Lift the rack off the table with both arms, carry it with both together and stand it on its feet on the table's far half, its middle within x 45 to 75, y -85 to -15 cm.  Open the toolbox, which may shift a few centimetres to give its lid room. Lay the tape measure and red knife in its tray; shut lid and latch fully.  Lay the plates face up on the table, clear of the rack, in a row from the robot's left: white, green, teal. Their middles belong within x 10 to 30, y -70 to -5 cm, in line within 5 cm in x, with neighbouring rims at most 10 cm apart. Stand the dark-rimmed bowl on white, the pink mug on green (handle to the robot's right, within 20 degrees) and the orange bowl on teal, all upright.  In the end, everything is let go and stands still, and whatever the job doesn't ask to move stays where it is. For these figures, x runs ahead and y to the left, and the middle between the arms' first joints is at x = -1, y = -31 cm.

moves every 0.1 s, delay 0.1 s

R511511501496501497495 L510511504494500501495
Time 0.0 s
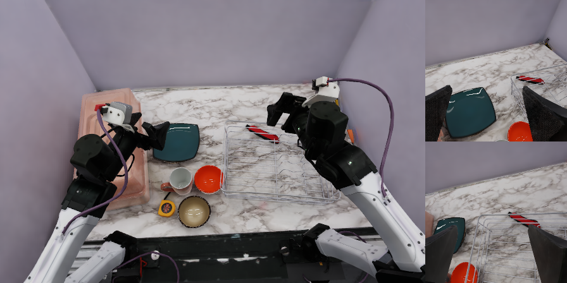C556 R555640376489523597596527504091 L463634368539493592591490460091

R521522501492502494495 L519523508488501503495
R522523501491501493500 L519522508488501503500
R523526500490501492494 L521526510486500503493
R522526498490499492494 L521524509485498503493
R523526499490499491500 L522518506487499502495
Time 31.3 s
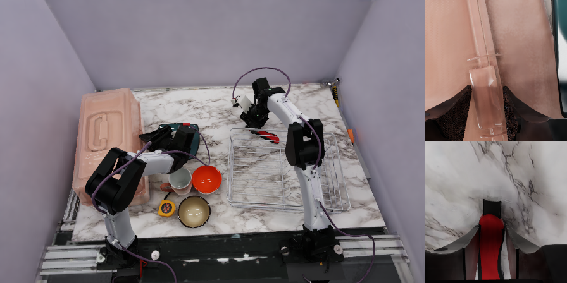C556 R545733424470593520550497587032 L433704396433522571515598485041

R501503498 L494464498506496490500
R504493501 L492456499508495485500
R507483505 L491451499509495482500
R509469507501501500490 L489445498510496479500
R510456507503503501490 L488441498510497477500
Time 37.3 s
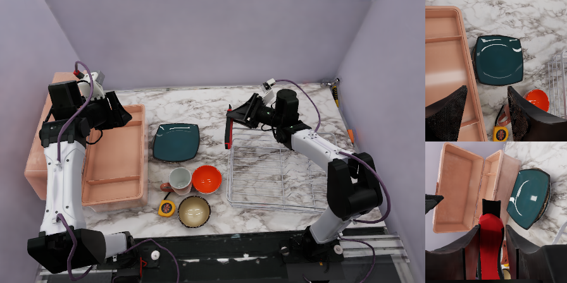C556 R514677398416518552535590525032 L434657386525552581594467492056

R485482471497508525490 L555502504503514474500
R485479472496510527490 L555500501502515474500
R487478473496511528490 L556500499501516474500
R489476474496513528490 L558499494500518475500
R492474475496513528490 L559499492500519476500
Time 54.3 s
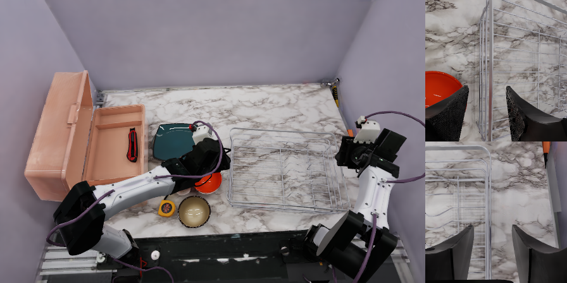C556 R619697369506567574600498493048 L510697369535558574588453495048

L503502500
L503503500
L503503499
L502504499
L501502499
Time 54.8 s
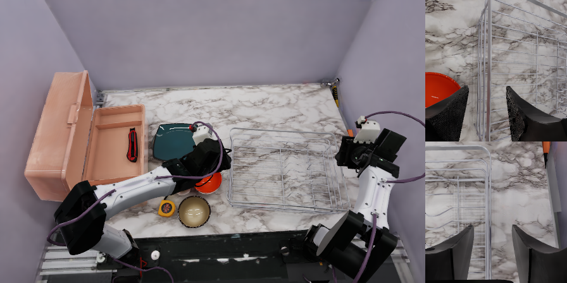C556 R619697369506567574600498493048 L511698369535557575588452496048

hold
hold
hold
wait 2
R500513499500501500500 L507511501
R501525499 L514521502499502500500
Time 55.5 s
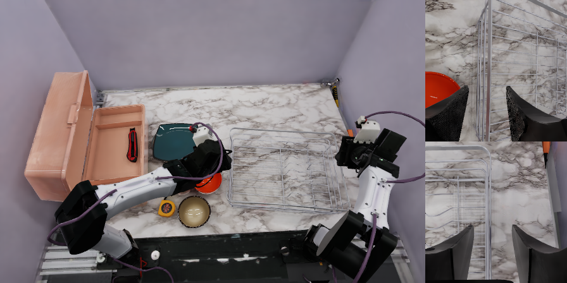C556 R619697369507567574600498493048 L511698369534556575587452496048

R501536498 L518530501
R499542496 L517529501
R500533497 L514517500
R501520499 L510503502502500497500
R501510499 L506496503502499497500
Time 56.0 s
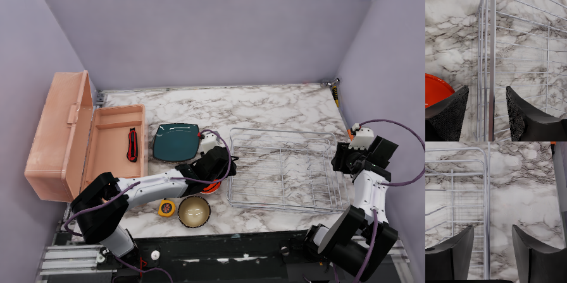C556 R619706369507567574600498493048 L517709369535559573588453495048

R500509498 L503495503502499498500
R499511495 L501498502
R498512494
R497512494498502501500
R497511494
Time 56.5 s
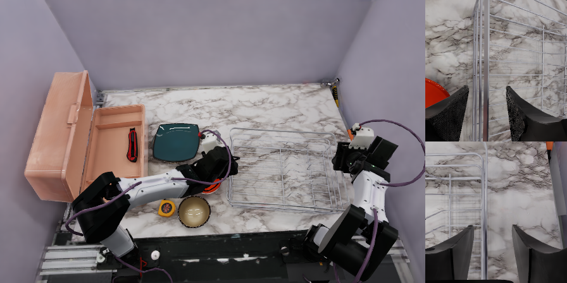C556 R619707369507566575600498493048 L517708370535557574587452495048

R499506496
R501500499500501499460 L500500500500500500460
R502497500500501499460 L500500500500500500460
R502497500500501499465 L500500500500500500464
R502498500500501499492 L500500499500500500491
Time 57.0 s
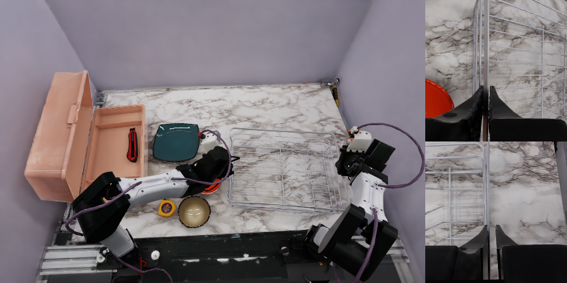C556 R618709368506567574600499492003 L517708370535556575587452495006

R502497500 L500500500500500500495
R502497500 L500500500500500500495
R502497500 L499500500500500500495
R502497500
R502494500 L500497500
R502491500 L500494500
R501485500 L500488500
R501478501 L499481500
R501473502 L499476500
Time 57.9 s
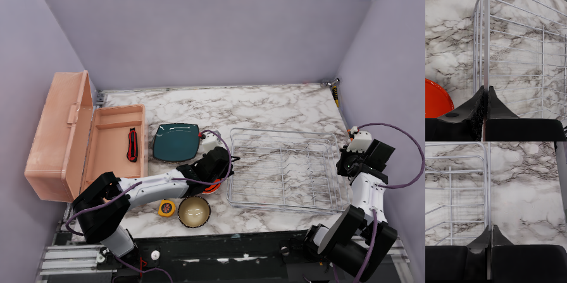C556 R618709367508569572600499491002 L518708369535557574588452495006

R502470504 L499471500
R502474505503499499499 L499472501
R502478507504499499499 L499473502
R502481508505498499499 L499474502502500497495
R502482509505498498499 L500475503502499496495
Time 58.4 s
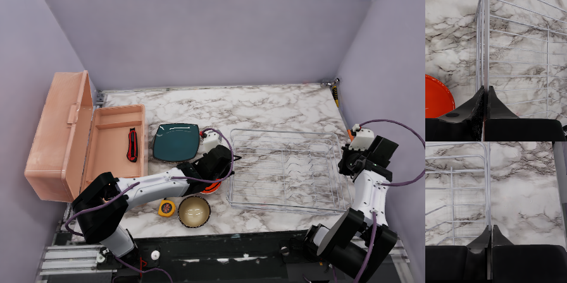C556 R618706366507571570600499490002 L517707369534559573589455495005

R503481509506498498499 L500474504502499496495
R503481509506498498499 L500474504502499496495
R503482509506498498499 L501476504502499496495
R503485509506498498499 L502480503502500496495
R503491508505499498499 L503486503502500496495
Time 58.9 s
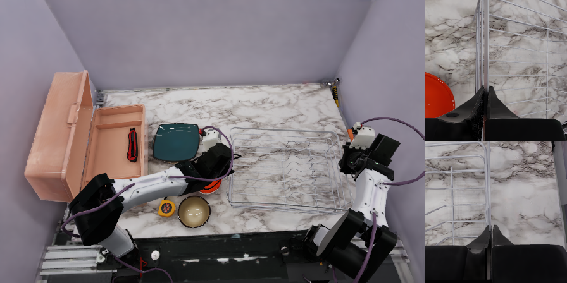C556 R618703367506569572600500492002 L517703368534559573589454495006

R503496505503500498499 L503492502502500497495
R503498504 L504495502
R503499503 L504496502
R503500502 L503496502
R503500501 L503496502
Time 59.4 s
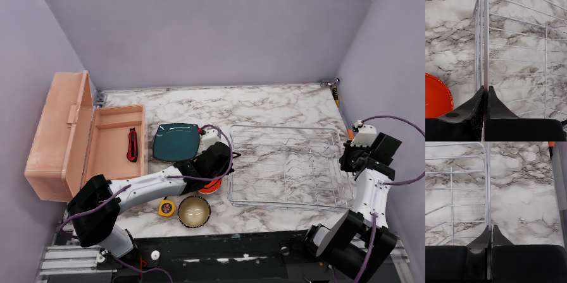C556 R618701368506568573600499493002 L517702368535558573588453495006

R502501500 L503497501
R501503499 L502498501
R500503498 L502499501
R500504497
R500504497
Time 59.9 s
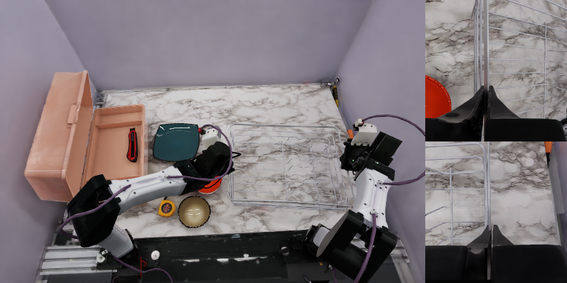C556 R618700369507566575600498493002 L518701369536557574588452495006

R499504497
R501503506 L503498507
R504502514498499501499 L505497514
R509500528 L510495525500499500495
R513498539498498501499 L514495534500498500495
R511498530 L512501527
R511499530 L511504526498499501495
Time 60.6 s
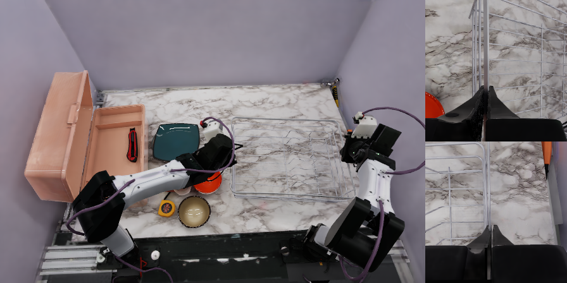C556 R621699379505565575600499494002 L520697377535555576587451496006

R510500531498499500499 L511505527498499501495
R512499537 L513504532
R513500542498498500499 L514505535498498501495
R513501542498498500499 L514506535498498501495
R512502541497498501499 L514506534498498501495
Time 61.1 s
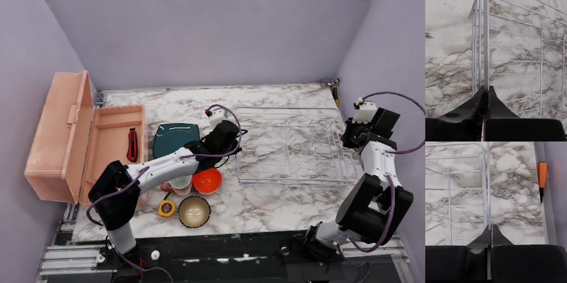C556 R625698393504565576600498496002 L524696388533555577587451498006

R512503541497497501499 L513507535498498501495
R512504541497497501499 L513508535497498501495
R511505538497498501499 L513508534497499501495
R511507538496498501499 L513510534497499501495
R510508538496497501499 L512511534497499501495
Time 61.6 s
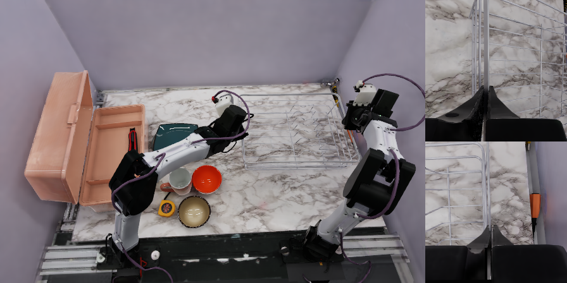C556 R630696411502564577600498499002 L530694402530554579587451501006

R510509537495497501499 L512512533496499501495
R510511537495497501499 L512513533496499501495
R510513537495497501499 L512514533496499502495
R509513535495497501499 L511515531496499502495
R509516534494497501499 L511517531496498502495
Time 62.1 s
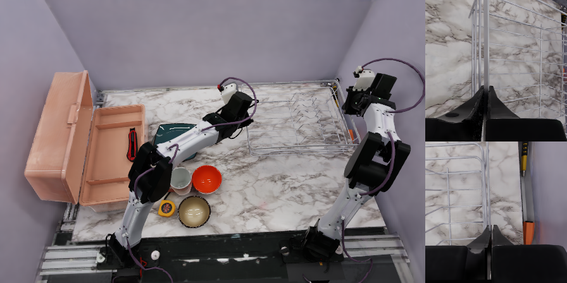C556 R635696429500563578600497502002 L535694417527553580587450503006

R508518531494497502499 L509519528495499501495
R506520526494497502499 L508520525495499501495
R503520514493497502499 L505520515495500502495
R501523508493497502499 L503523511495500502495
R499523505493497502499 L502523508495500502495
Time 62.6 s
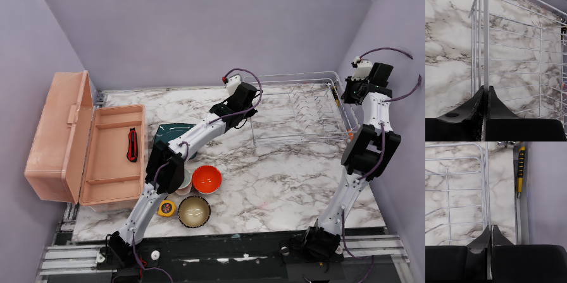C556 R638698441499563578600497504002 L538696426526553581587450506006

R499523506494497501499 L503524508496500501495
R499523505494498501499 L502525508496500501495
R499523503494498502499 L501524506496500501495
R499521501495498502499 L500522505496501501495
R499520498495498501499 L500522504497501501495
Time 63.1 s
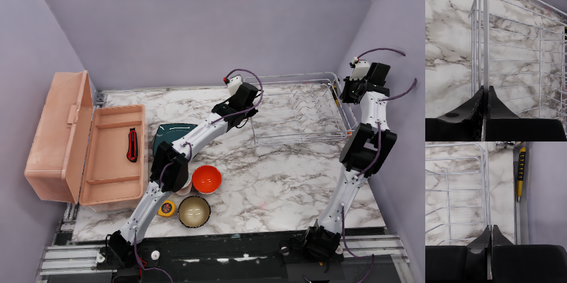C556 R639702445498564577600497505002 L539700429525554580586450507006

R498521497495498501499 L500522503497501501495
R498522498495498501499 L500524503497501501495
R498522498495498501499 L500524503497501501495
R498521497495498501499 L500524503497501501495
R498520497495498501499 L500523502497501501495
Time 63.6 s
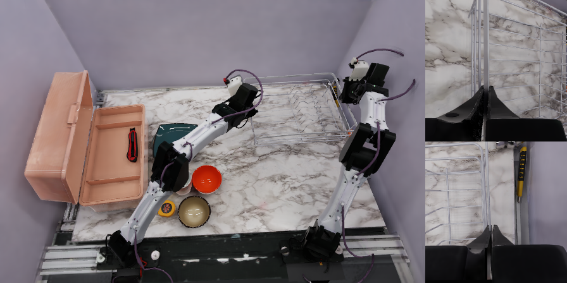C556 R639703445498564577600497505002 L539701429525554580587450507006

R498519497496498501499 L500522502497501501495
R498519497496498501499 L500521502497501501495
R498519496495498502499 L499518501497500502495
R496518496495498502499 L498515499497500503495
R495513496496498502499 L497510498498500503495
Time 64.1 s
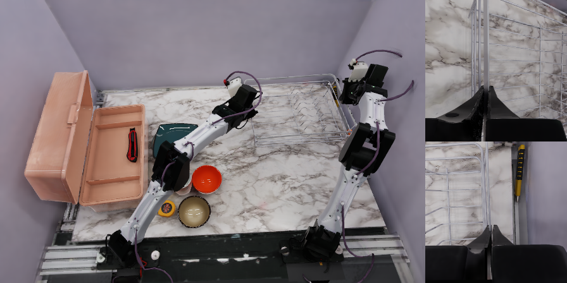C556 R640707445499565576600496505002 L540705430526555579586449507006

R495505496498498502499 L497504498
R496499496 L497499498
R496498496 L497498498
R495498497 L497498498
R495498497 L497498498
R496498497 L498497498
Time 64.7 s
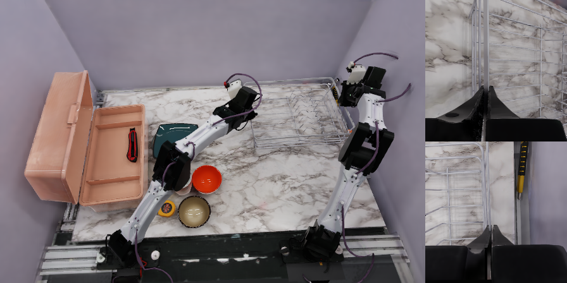C556 R639709445498567575600497505002 L540707430526556579586450507006

R496497498 L498496499
R497497498 L498496499
R496497499 L499496499
R497496499 L499496499
R497496499 L499496499
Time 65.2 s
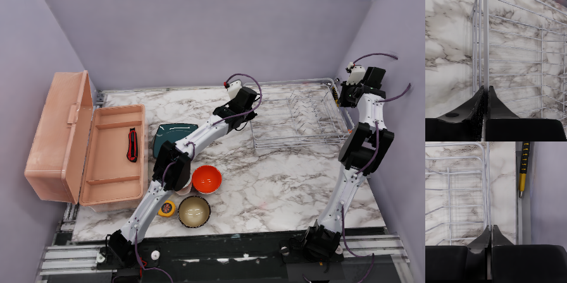C556 R639709444498567574600497506002 L539708430525557578587451508006

R498496499 L499496499
R499496500 L500496499
R500496500 L501496499
R500496500 L501496500
R500496500 L501496500
R500496500 L501496500
R500497500 L501496500
R500497500 L501496500
R500497501 L501496500
R500497500 L501496500
R501497500 L501496500
R501497500500500499535 L501496500500500499531
R501497501500500499535 L501496501500500499531
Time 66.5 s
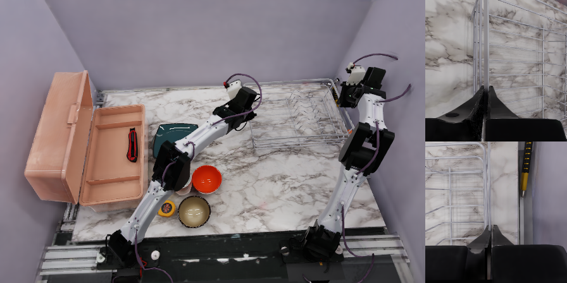C556 R638709444496567574600499507007 L539708430524557578588452508009

R501497501500501499528 L501496501500500499527
R504502501
R505506501 L500506498
R505507501 L500510498
R505493501 L493498497
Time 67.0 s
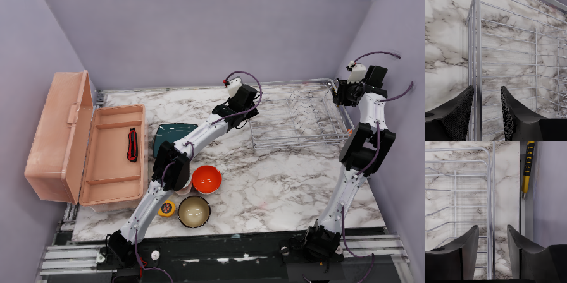C556 R637707444495566575600499508036 L539704431525555580587450507036

R505480501499502498500 L486487497
R502467500501500496500 L477471497
R499469497501499495500 L469458498500499501500
R489486490497494491500 L461460499500496504500
R482490487494490486500 L458472499500494507500
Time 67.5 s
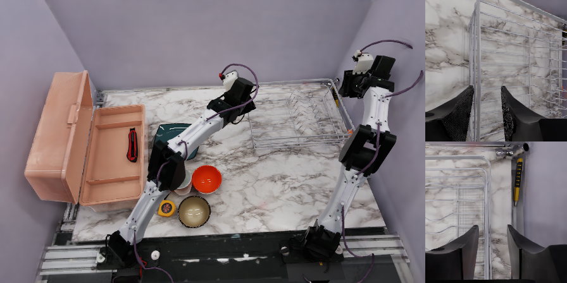C556 R638695444497564577600495508036 L532689430525553581585448507036

R482489489496490486500 L467495498498495509500
R476491487495489485500 L463514496496495513500
R473499483494489485500 L457524496494496516500
R475507481492490486500 L454525496493496517500
R470508480492490487500 L450519494494496519500
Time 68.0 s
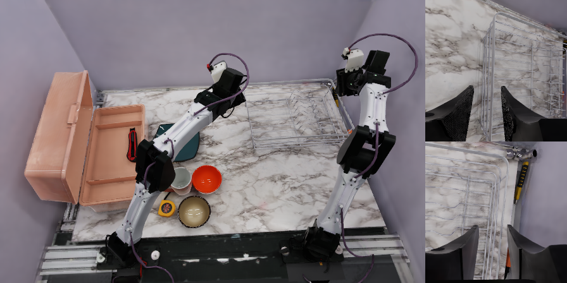C556 R628688440497566575595480522036 L520685429516556581589456512036

R468506480493490487500 L449517490494497520500
R470507480493491489500 L454520486492498520500
R468505480494491489500 L458522484491499521500
R467505479494491489500 L460525485491500521500
R464509476493491490500 L459529483490500522500
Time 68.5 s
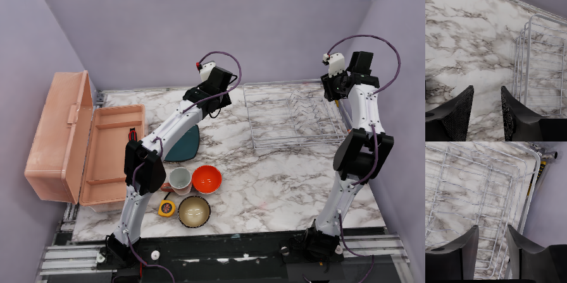C556 R615687433496571571589471535036 L506685425504561579595472516036

R473509482494493492500 L466527485491500518500
R473510481494493493500 L465524486492499518500
R472512479493493493500 L464522485492499519500
R467516473491492493500 L459523483491499520500
R471513478493493494500 L465520486492499518500
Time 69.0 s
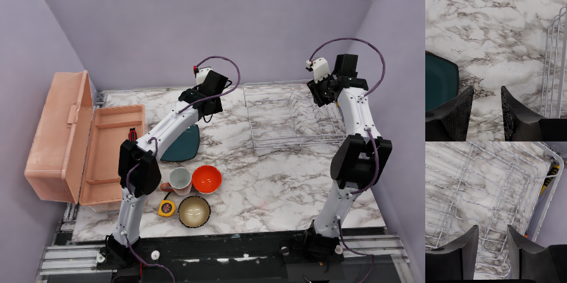C556 R603686427494574567583466544036 L497689420495566575598488517036

R471512478493492494500 L459520485491499519496
R473514477492492494500 L454519483491498521500
R472517475491492494500 L451521481490498521500
R467518473490489494500 L446519480490497522500
R465518471490488494500 L445517481490497522500
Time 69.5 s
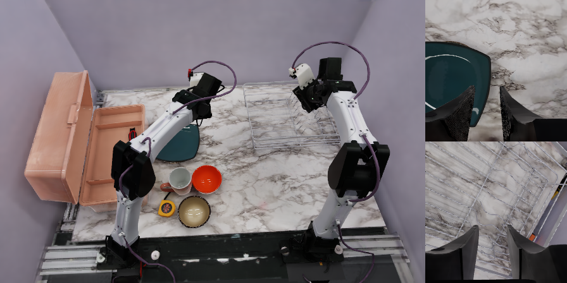C556 R588686420490578562575465556036 L483691414482570569598508518032

R467518470490487494500 L443516481490496523500
R466519467489485495500 L446515482490496522500
R465520466488484495500 L449515482491496521500
R473520471489486496500 L459515484492497518500
R472521469489484496500 L470514488493498514500
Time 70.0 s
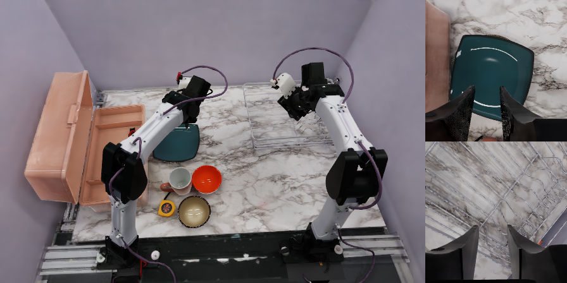C556 R575687411484582555563466569036 L468692409468569564595525521032

R470523467488482497500 L481512492494499510500
R470522467488482497500 L486512494495499508500
R466522465488480498500 L488513494495499507500
R465522463488480499500 L488513494495499507500
R472522467489483499500 L488513494495499507500
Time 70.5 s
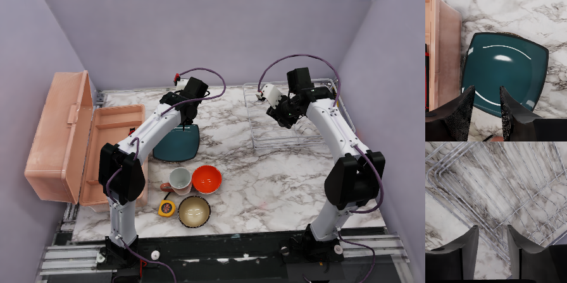C556 R562690401476587544546470584036 L464692408464569563593530521032

R471521465489482499500 L490512495496499506500
R469521464490482499500 L493509497497499504500
R470522463490482499500 L496506499
R467522461490481499500 L499504500
R467521461490482499500 L500504500
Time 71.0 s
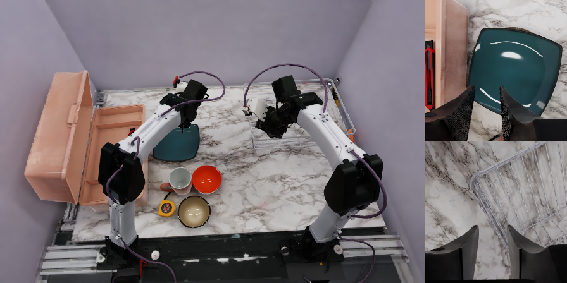C556 R549693391470589533527475593036 L461694407460569561591535521032

R471521464491484499500 L501504500
R470521462492484499500 L501504500
R470521461492485499500 L502503501
R467520460493485499500 L502503501
R474518468493488499500 L502503501
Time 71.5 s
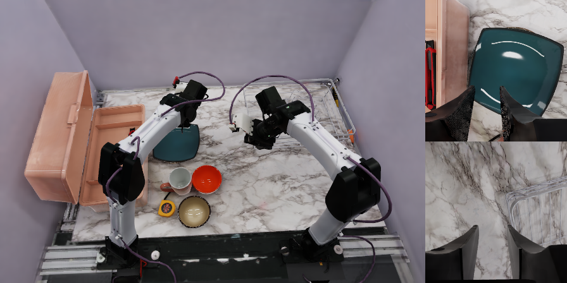C556 R536696379465591523509479597036 L461694406460569560591535521032

R474519469494489499505 L502502501
R474519469495489498505 L501502501
R469521464495488498500 L501502501
R474518470496490498500 L502502501
R476518472497491498500 L501502501
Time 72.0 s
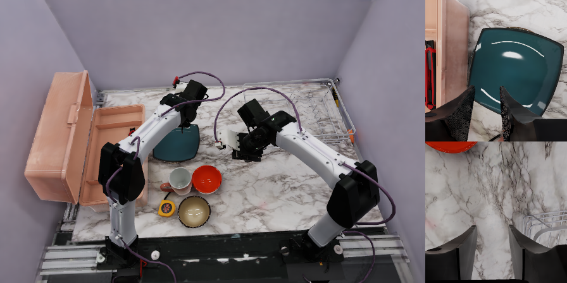C556 R524698367462591514492481598040 L461695406460569560591536521032

R476519473497492497500
R472521468498490496500
R477519473498492496500
R479522475499491495500
R479524477500491494500 L501498500
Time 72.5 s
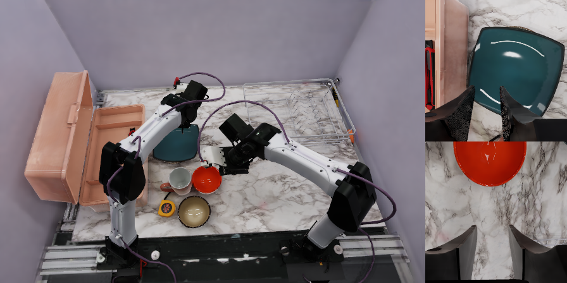C556 R513700357460591510479481596040 L461695407459569560591536520032

R477526475501489493500
R482526479500491493500
R486530484500492492500
R491533489500492491500
R491535489500491490500
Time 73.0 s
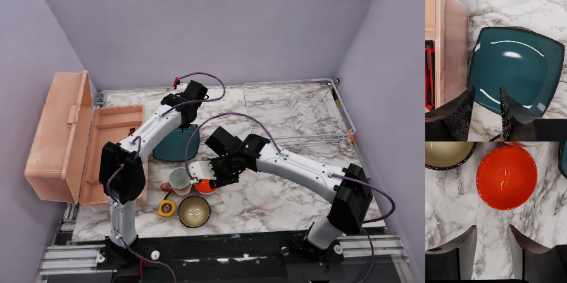C556 R504701349459591509466476591040 L461695407459569560591536520032

R491534487500490490500
R494531490500492491500
R497530493500492491500
R499530495501492491500
R499531495501490490500
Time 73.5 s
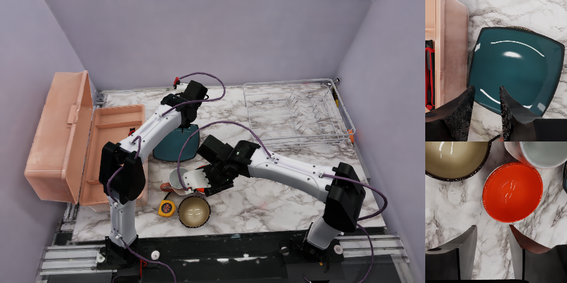C556 R499704345461592507457475587040 L461695407459569560591536520032

R499531495502490490500
R499532495501489489500
R501529496501492490500
R503527497500494491500
R504524498500496493500
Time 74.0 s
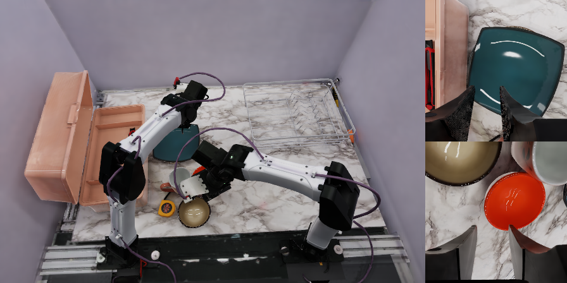C556 R497707344464593506448475581040 L461695407459569560591536520032

R505522499499497493500
R505522498499498493500
R506523498498498493500
R505521497498499493500
R505516497499499495500
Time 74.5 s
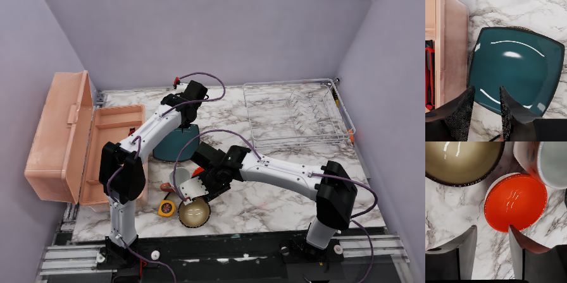C556 R498711344468595505445477580040 L461695407459569560591536520032

R502507498
hold
R499497501
R499497501
R499497501
R499497501
R500497501
R500497500
R500497500
R499497501
R499498500
R499510503
R499522506
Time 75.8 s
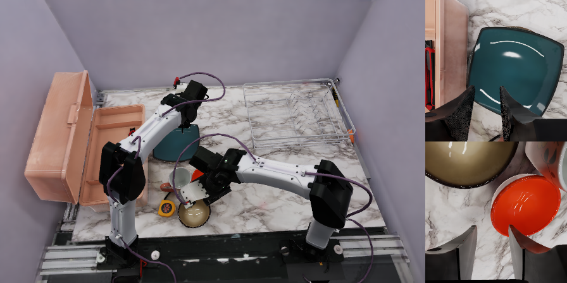C556 R498713343470595505444478580040 L461695407460569560591536520032

R499532507499500501500
R498539507
R497531506
R497522505
R498512502
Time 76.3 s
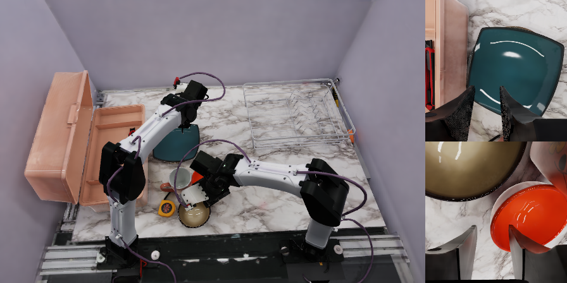C556 R498722345470595506444477579040 L461695407460569560591536520032

R500509501
R502509500
R503509500
R503509499497500499460
R502508498497500499460
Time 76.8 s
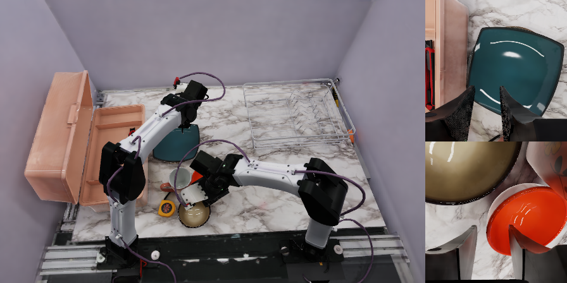C556 R497722346469595506444476580026 L461695407460569560591536520032

R501505497498500499475
R500503498499500499495
R500503498499500499495
R500503498499500499495
R501489497
R502475496
R504461498499502499495
R505447501500505500495
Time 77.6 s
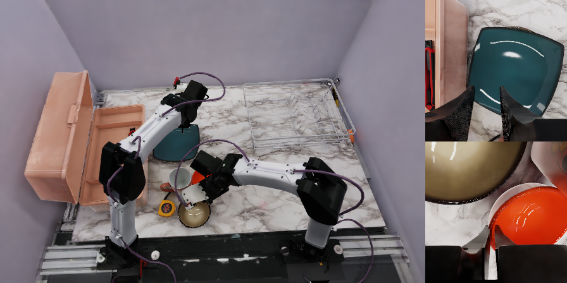C556 R499722344472596503443481580006 L461695407460569560591536520032

R501447505502506502495
R510446511504512504495
R522447514504518504495
R522453513504516504495
R527450516506516505495
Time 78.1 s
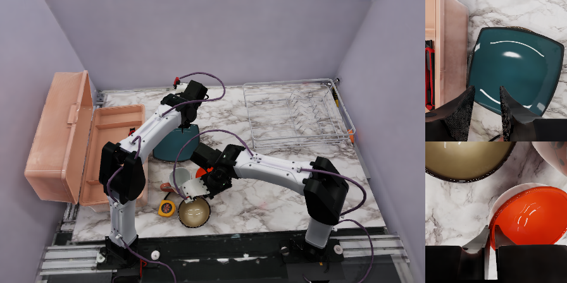C556 R504714346476597501452487587006 L461695407460569560591536520032

R530449518508515505495
R526454517508513505495
R532455518509514505495
R536458517509514504495
R532463515508512503495
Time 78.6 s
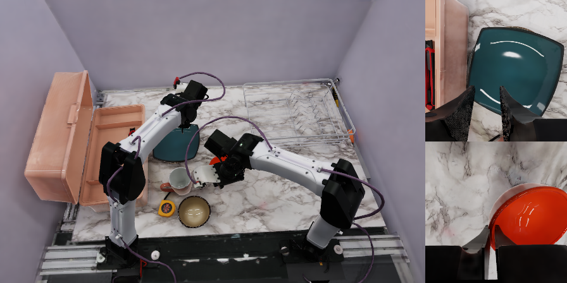C556 R514706350474596506465485593006 L461695407460569560591536520032

R538464514508514502495
R542467512507515501495
R535471509506512500495
R539468510507515500495
R540467509507517500495
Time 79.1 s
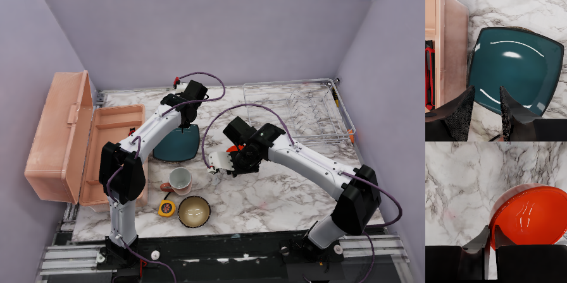C556 R525700355474596510478484596006 L461695407460569560591536520032

R534469508507515500495
R538465510508518500495
R539463510508521500495
R543460513508525500495 L507509492496504506500
R545457516509528500495 L515517484493507512500
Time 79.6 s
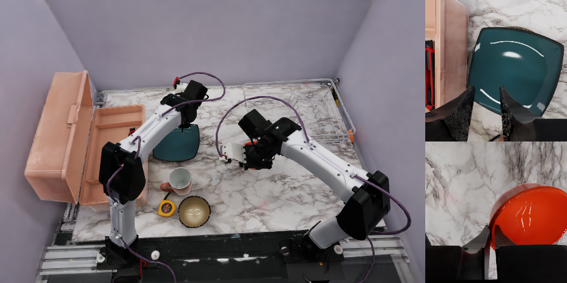C556 R539696358479597512500488599006 L461695407460569560591536520032

R544457518510529500495 L519525477490510518500
R543461517510529500495 L523532471487513523500
R544466518510529499495 L521538470486514527500
R545470519510529499495 L515543470484514530500
R545472522510529498495 L512540470485514532500
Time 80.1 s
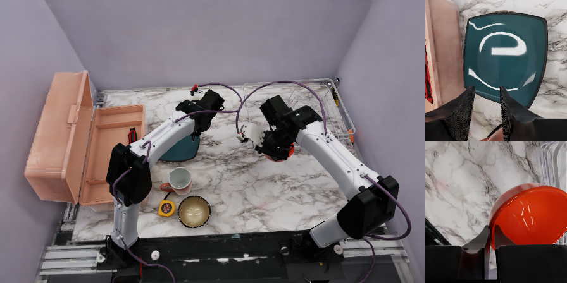C556 R553692364484597518529487595006 L472698400460568562588548505032

R544474524510529498495 L511535469485514532500
R542476525509527497495 L513533467487514532500
R540480526508526497495 L514531465489514532500
R529482519507519496495 L514533465492513531500
R519482513508512496495 L512533467494511529500
